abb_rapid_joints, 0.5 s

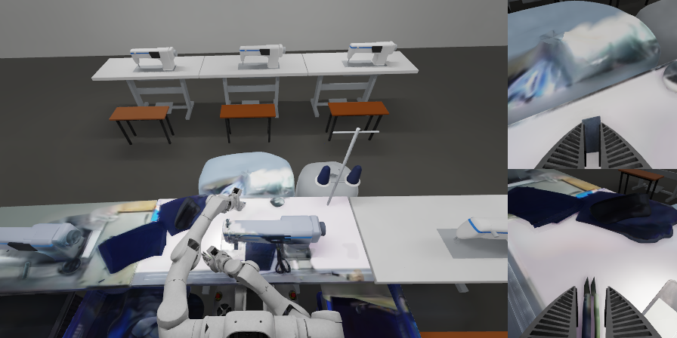R joints -63 2 -50 -120 14 -78 -11, 404 252 66, 47 57 -68, 77 -64 0, 38. L joints 15 18 47 -60 -52 62 7, 744 75 45, 51 -24 -82, -40 -91 1, 18. Camera -70 -28 1319, 66 2 -75, 0 -100 -2
T_ROB_R: MoveAbsJ [-63.2,2.3,-50.1,-119.9,14.2,-78.3,-11.2], vmax, fine, tool0;
T_ROB_R: g_MoveTo 38.3;
T_ROB_L: MoveAbsJ [14.8,17.9,46.9,-60.4,-52.3,61.5,6.6], vmax, fine, tool0;
T_ROB_L: g_MoveTo 18.5;

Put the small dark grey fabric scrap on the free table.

T_ROB_R: g_MoveTo 39.5;
T_ROB_L: MoveAbsJ [13.9,18.3,45.4,-62.7,-53.5,64.4,8.3], vmax, fine, tool0;
T_ROB_L: g_MoveTo 15.3;
